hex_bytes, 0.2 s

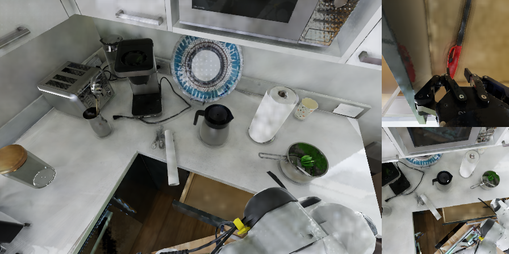R 577 919 54, 21 98 -6, 33 -1 94, 44. Camera 815, 0 81 59, 100 0 0

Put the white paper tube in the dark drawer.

8C8800689800800800802
